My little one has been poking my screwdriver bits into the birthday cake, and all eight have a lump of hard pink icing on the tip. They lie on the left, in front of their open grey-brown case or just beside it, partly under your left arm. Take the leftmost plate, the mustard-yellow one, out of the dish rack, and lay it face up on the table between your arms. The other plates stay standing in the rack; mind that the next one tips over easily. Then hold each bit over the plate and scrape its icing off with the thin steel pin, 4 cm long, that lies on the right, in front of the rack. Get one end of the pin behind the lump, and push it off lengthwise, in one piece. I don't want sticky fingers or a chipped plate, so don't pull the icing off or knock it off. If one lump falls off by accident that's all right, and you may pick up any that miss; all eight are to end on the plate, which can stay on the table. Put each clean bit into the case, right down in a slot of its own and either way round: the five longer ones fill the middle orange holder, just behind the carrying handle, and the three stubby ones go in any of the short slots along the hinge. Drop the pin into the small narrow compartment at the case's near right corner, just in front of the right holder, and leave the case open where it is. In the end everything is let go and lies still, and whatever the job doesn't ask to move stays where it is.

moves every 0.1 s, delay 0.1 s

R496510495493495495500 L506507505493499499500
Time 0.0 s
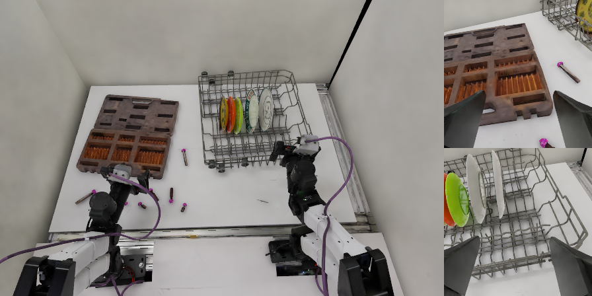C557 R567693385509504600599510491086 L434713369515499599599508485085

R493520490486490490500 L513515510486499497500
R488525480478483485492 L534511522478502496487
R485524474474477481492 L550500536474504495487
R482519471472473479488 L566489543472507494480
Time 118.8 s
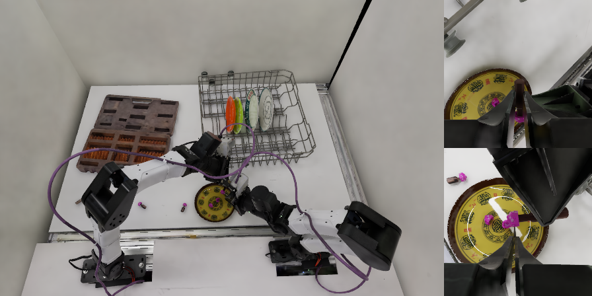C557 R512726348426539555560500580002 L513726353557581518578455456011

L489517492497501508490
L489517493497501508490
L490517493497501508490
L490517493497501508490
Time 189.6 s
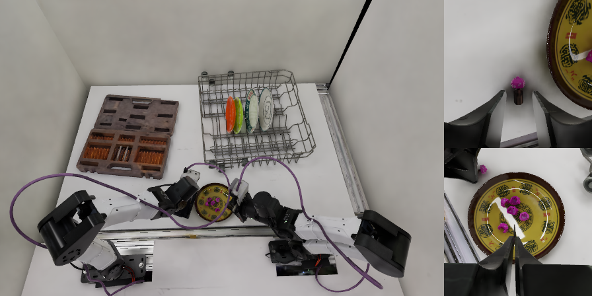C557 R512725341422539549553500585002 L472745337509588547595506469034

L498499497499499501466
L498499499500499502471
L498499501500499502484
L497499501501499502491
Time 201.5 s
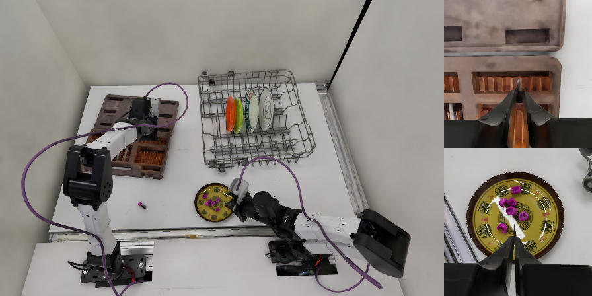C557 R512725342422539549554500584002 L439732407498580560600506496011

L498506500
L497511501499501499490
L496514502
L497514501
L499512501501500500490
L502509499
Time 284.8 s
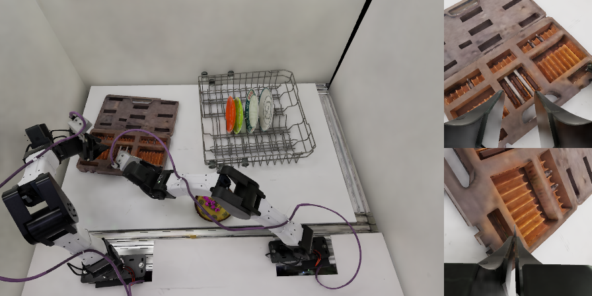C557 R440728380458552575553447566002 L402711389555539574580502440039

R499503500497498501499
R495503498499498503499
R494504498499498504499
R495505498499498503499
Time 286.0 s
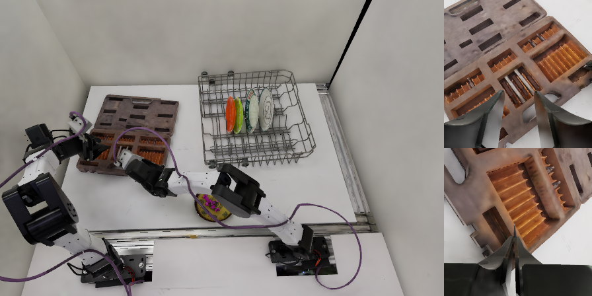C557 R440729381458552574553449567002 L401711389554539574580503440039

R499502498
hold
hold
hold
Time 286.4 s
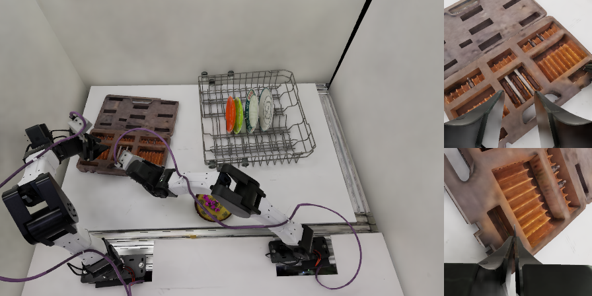C557 R440730380456553573553450568002 L401711389554539574580503440039

hold
R500500500501500499514
R500500500501500499509
R501500501501500499507
hold
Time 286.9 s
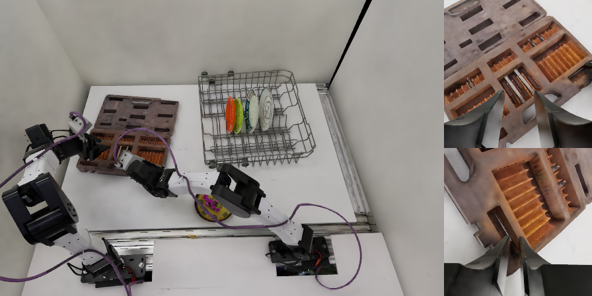C557 R440730380456553573553450568011 L401711389554539574580503440039

hold
hold
hold
hold
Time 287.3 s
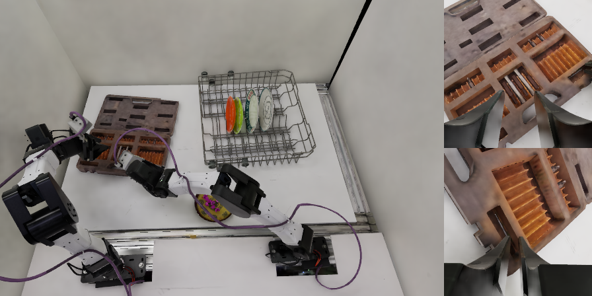C557 R440730380456553573553450568011 L401711389554539574580503440039

hold
hold
hold
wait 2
R502493499500501499500
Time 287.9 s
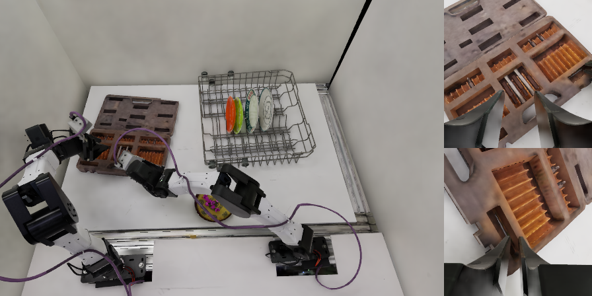C557 R440730380456553573553449568011 L401711389554539574580503440039

R503486498499501498500
R507472496
R510456494499502499500
R523443483500502503510
R534430473501502507510
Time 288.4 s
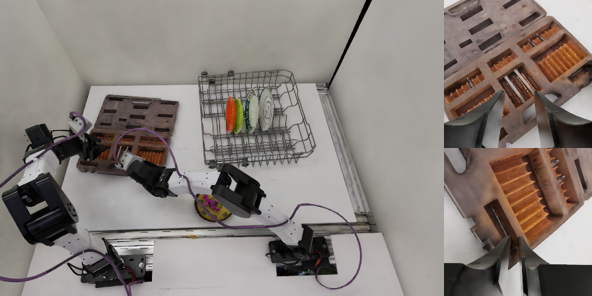C557 R442730380459555573551447568012 L401711389554539574580503440039

R550429460502502508518
R555433454502502508512
R550447457501502507515
R544461463500502505508
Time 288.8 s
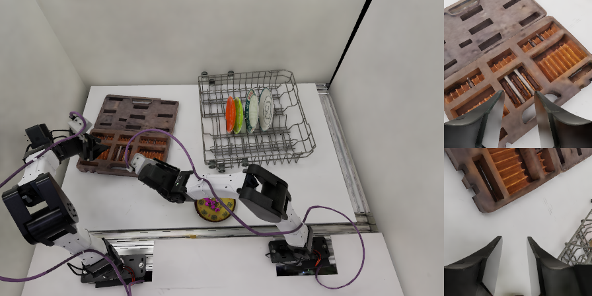C557 R461713366459554573550447568033 L401711389554539574580503440039

R530473476500501504507
R521481484
R511485491
R506487494499501503500
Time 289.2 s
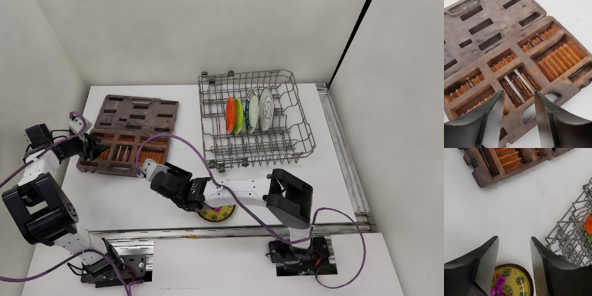C557 R467709361458553573551447568040 L401711389554539574580503440039

R505488495499501503500
R504487495499501503500
R503485495500501504500
R503485496500501504500
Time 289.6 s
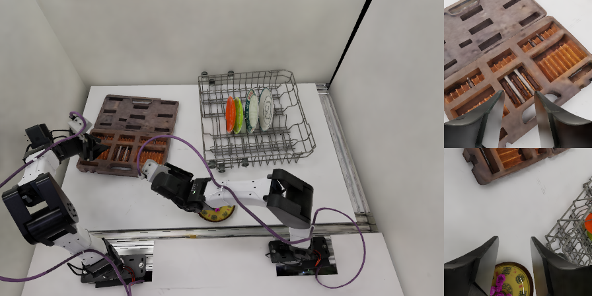C557 R468710361458554573551447568040 L401711389554539574580503440039

R502486496500501504500
R502491498
R501498499
R501503500
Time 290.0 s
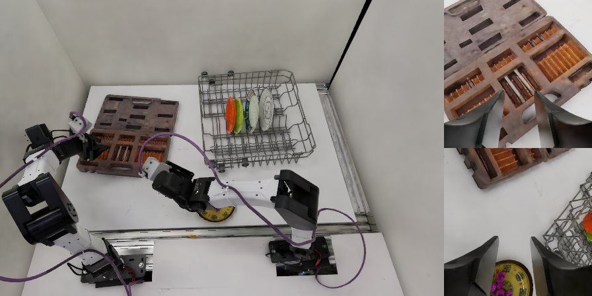C557 R468705360456552573554450568040 L401711389554539574580503440039

R500504500
R500503500
R499503500
R499503500
R499503500
R499503500
R499503500
R499502500
R499502500
R499502500
R499502500
R499502501
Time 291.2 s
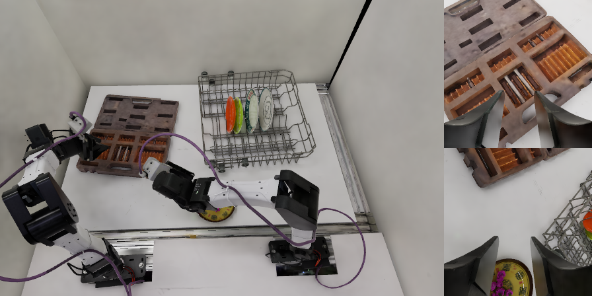C557 R469705360457552573554449568040 L401711389554539574580502440039

hold
hold
hold
hold
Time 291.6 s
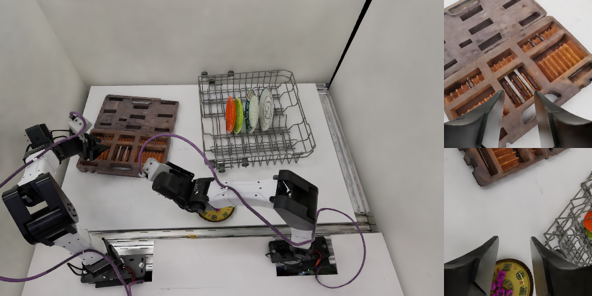C557 R469706360457553573553449568040 L401711389554539574580502440039

hold
hold
hold
hold
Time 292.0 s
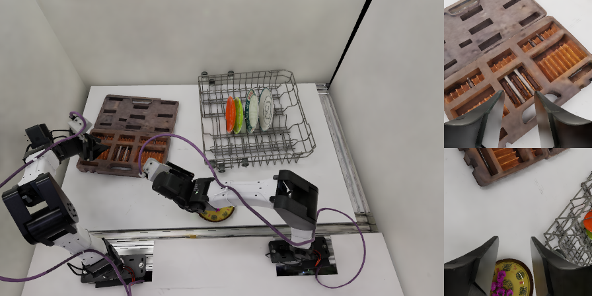C557 R469706360457553573553449568040 L401711389554539574580502440039

hold
hold
hold
hold
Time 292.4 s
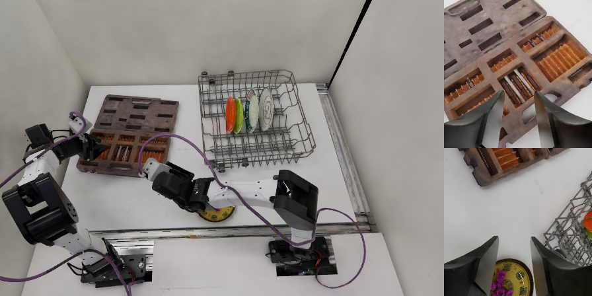C557 R469706360457553573553449568040 L401711389554539574580502440039

hold
hold
hold
hold
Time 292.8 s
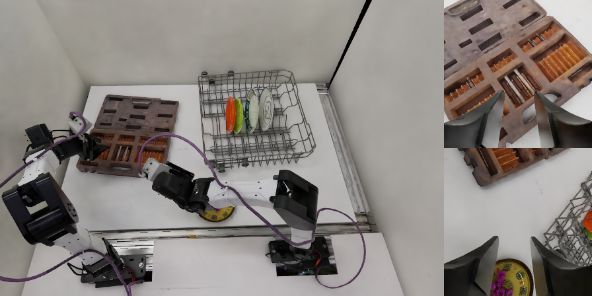C557 R469706360457553573553449568040 L401711389554539574580502440039

done
